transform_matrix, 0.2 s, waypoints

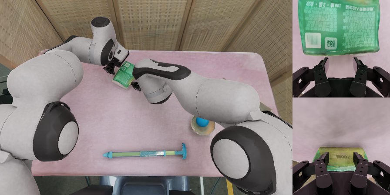R 644 60 49, 31 61 -73, -89 45 0, 50. L 705 181 54, -1 0 -100, -90 44 1, 50. Camera 240 -21 856, 35 2 -94, 7 -100 0
right matrix: -0.326 -0.894 0.306 0.644 -0.651 0.447 0.613 0.060 -0.685 0.001 -0.728 0.049; gripper: 0.050
left matrix: -0.444 -0.896 -0.014 0.705 -0.896 0.445 -0.004 0.181 0.009 0.011 -1.000 0.054; gripper: 0.050

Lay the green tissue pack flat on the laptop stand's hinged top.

right matrix: -0.329 -0.894 0.305 0.649 -0.652 0.448 0.611 0.067 -0.683 0.002 -0.730 0.047
left matrix: -0.445 -0.896 -0.010 0.702 -0.896 0.445 -0.002 0.174 0.006 0.008 -1.000 0.053
